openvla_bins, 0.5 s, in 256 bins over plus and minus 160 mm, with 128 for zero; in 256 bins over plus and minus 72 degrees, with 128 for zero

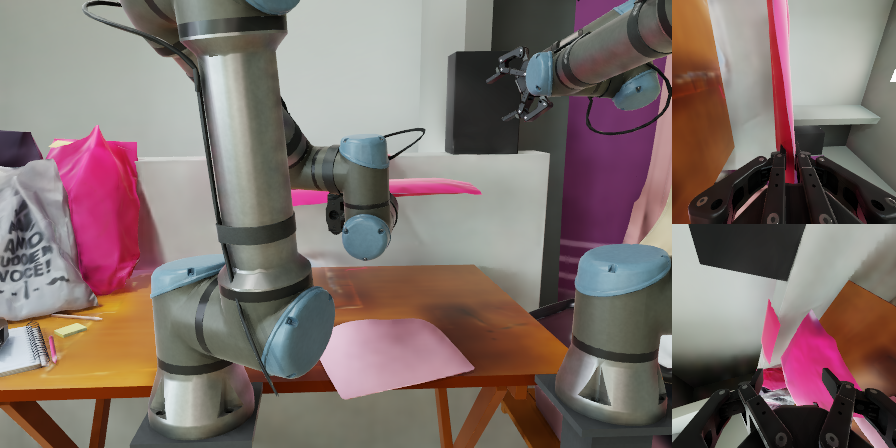R 351 -270 1189, -61 34 71, 33 93 -15, 88. L 100 -66 1143, 16 -30 94, -3 -95 -30, 13. Camera 447, -1 -98 -20

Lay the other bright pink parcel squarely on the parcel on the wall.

112 156 102 111 145 119 255 118 93 121 129 122 129 1
